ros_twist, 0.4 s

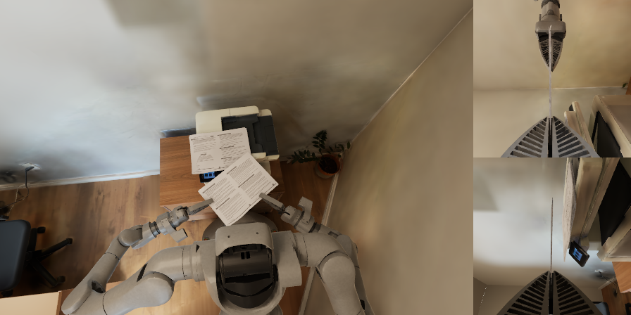R 240 -110 376, 63 78 0, 0 0 -100, 1. L 239 121 377, 36 -93 0, 0 0 -100, 1. Camera -5 8 1465, 38 -2 -93, -10 -100 -2

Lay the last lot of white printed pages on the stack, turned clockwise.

right_twist: {linear: {x: 0.143, y: 0.016, z: 0.005}, angular: {x: -0.01, y: 0.00, z: -0.06}}
right_gripper: {position: 0.000}
left_twist: {linear: {x: 0.155, y: 0.017, z: 0.006}, angular: {x: -0.01, y: 0.00, z: -0.05}}
left_gripper: {position: 0.000}
